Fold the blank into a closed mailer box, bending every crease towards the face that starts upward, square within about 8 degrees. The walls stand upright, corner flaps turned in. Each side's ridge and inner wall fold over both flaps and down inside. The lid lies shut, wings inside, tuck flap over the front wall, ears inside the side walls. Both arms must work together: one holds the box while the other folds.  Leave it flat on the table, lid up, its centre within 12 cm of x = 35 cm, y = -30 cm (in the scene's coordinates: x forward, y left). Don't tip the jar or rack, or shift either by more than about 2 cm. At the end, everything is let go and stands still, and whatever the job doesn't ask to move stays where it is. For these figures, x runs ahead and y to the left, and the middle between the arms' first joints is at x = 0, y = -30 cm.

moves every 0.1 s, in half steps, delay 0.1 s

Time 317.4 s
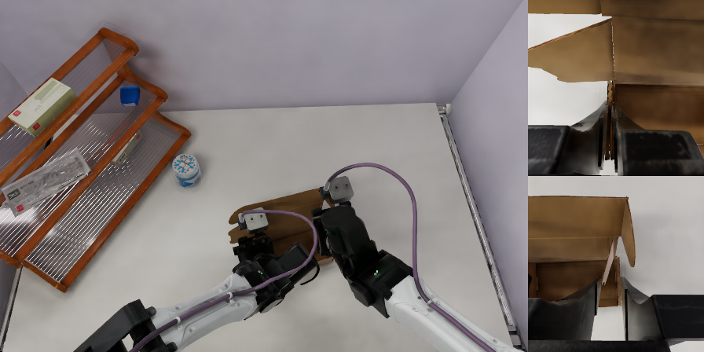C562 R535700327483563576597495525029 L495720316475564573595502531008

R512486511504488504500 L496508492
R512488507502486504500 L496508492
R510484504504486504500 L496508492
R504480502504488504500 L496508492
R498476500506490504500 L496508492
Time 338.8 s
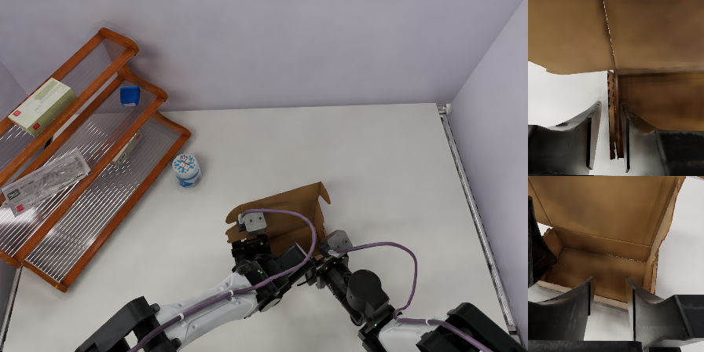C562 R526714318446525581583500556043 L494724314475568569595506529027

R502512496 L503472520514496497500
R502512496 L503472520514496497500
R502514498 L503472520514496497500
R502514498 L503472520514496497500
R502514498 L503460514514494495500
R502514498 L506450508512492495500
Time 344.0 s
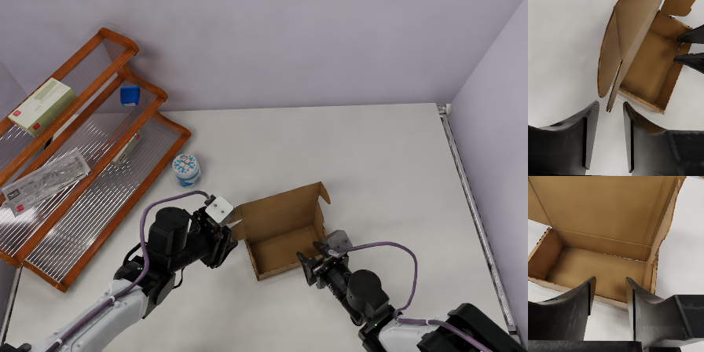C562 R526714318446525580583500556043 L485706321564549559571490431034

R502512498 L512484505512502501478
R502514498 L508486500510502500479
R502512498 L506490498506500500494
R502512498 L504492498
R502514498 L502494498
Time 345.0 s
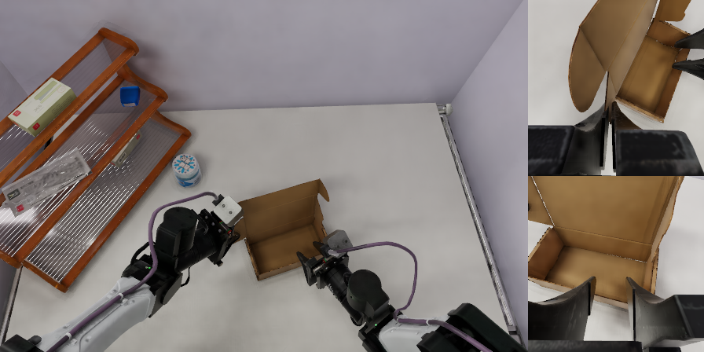C562 R526714318446525580583500556043 L488705323565547560570493429005

R502512498 L494498494496444502500
R502512498 L486502497494438500500
R502512498 L486504497494436500500
R502514498 L486504497494434500500
R502512498 L484502499494432500500
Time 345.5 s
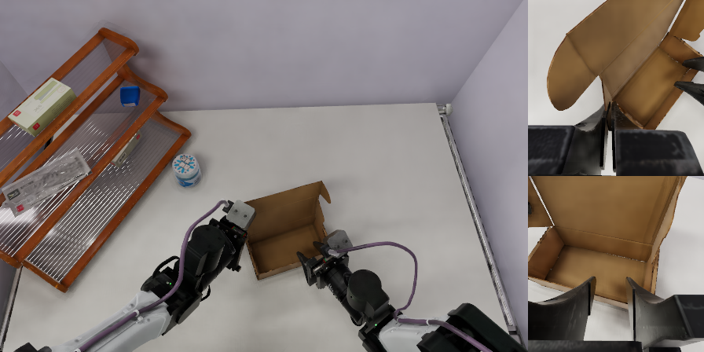C562 R526714318446525581583500556043 L492704321544547576587497451005

R502512498 L484502503494432502500
R502512498 L484506507494430502500
R502512498 L484510509494430502500
R504512498 L484510507494430502500
R504512498 L484508505494432502500
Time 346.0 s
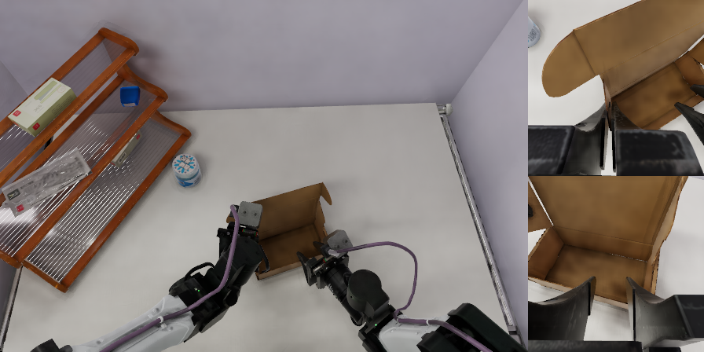C562 R526714318446525581583500556043 L494703320519549585598498480005

R502514498 L486506503496432502500
R502512498 L484508501496432502500
R502512498 L482510497496432504500
R502512498 L478510493498448504500
R500512498 L474512489498466504500
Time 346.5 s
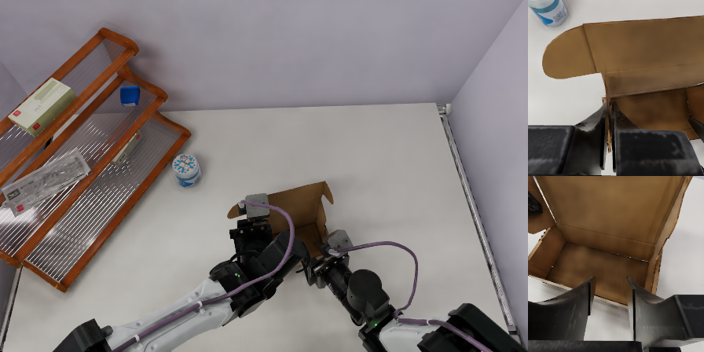C562 R526714318446525581583500555043 L496703323485551585598499518005

R502512498 L473512487500480504500
R502512498 L472510489500486508500
R502512498 L472508493500488510500
R500512498 L474508493499490512500
R502512498 L476508495498492510500
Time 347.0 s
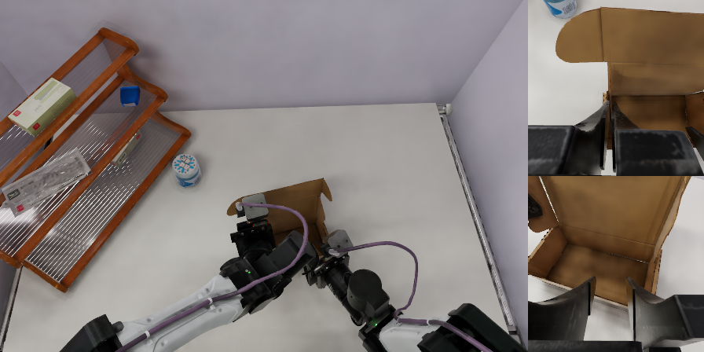C562 R526714318446525581583500555043 L495703322479552583596496527005

R502512498 L484506497498494508500
R502512498 L490506498498498506500
R500512496 L490506498498498506500
R500512498 L490506498500500506500
R502512498 L490506498
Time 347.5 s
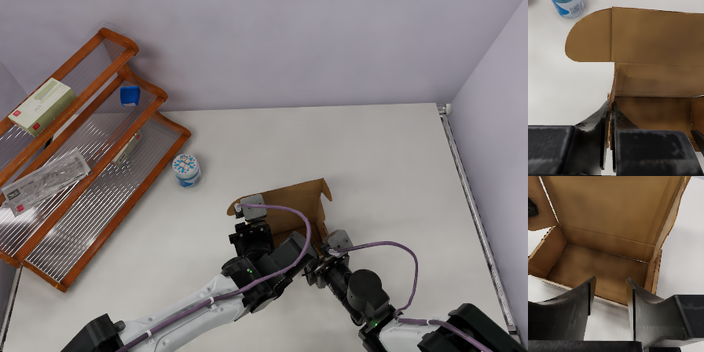C562 R526714318446525581583500555043 L494703321476551582596498529005

R502512498 L492506498
R502512498 L492506498
R502512498 L492506498
R502512498 L494506498
R502512496 L494506498
R500512498 L494506496
R502512498 L496506498
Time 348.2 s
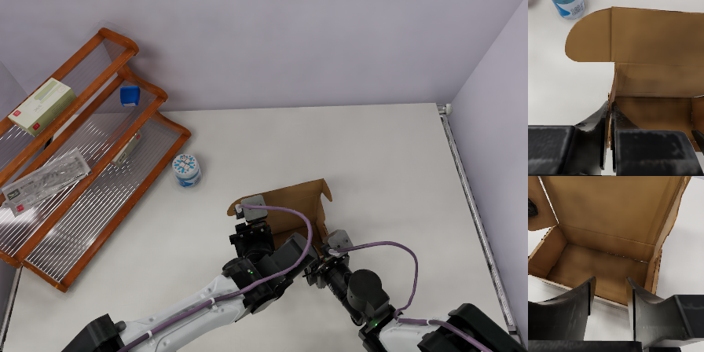C562 R526714318446525581583500555043 L494703321475550583596499529005

R502512498 L496504498
R502512498 L496504498
R502512498 L496504498
R502512498 L496506498
R502512498 L496504498
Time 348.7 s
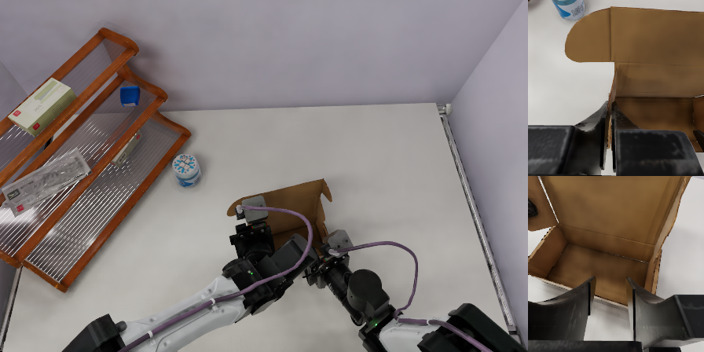C562 R526714318446525581583500555043 L494703321475550583596499529005

R500512496 L496504498
R500512498 L498504498
R502512498 L498504498
R502512498 L502502496498500500507
R502512498 L506500496500500500507
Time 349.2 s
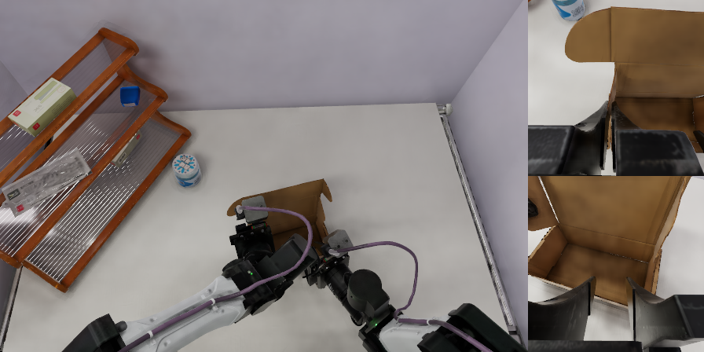C562 R526714318446525581583500555043 L494704321475550583596500529006

R502512498 L512498499502496500505
R502512498 L526488507506492494500
R502512498 L534484512508488492500
R502512498 L541474518511484488500
R502512498 L545466520513482485500
